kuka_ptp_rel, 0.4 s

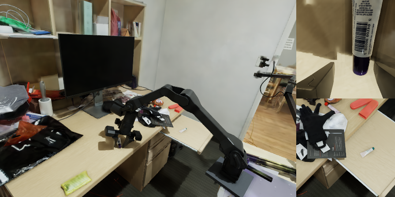R joints 20 146 109 -43 -15 46, 459 222 19, 5 30 -95, -41 -86 -30, 42. Camera -72 600 591, 63 -65 -41, -68 -73 11

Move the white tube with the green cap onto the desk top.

PTP_REL {A1 -0.30, A2 -4.64, A3 1.65, A4 -6.45, A5 -0.02, A6 -0.19}
GRIP(41.8)
